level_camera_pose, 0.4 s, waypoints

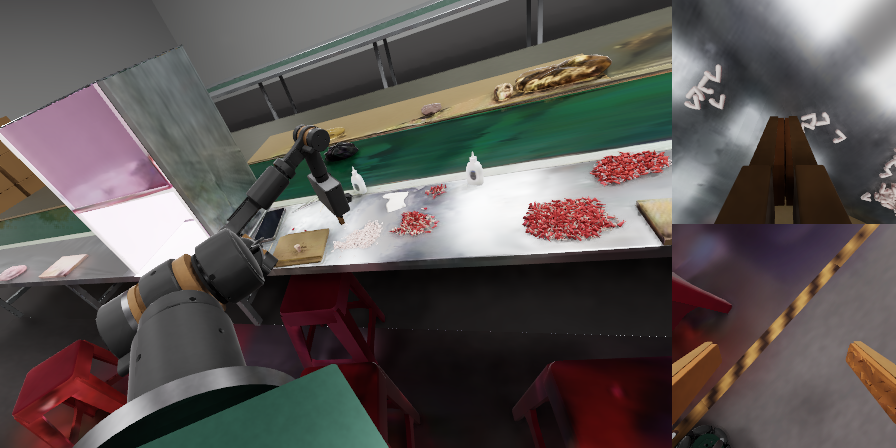R 473 870 -264, 42 88 23, 46 1 -89, 72. L -178 532 765, 0 100 0, 44 0 -90, 0. Base. Head 63 49. Camera 545, -21 56 80, 94 34 0
R618718184542588523546501411072 L455633441500600500544500410000 B500500500 E500500

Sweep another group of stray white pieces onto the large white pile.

R618717184542588523546501411072 L460633433500600501545500410000 E499500
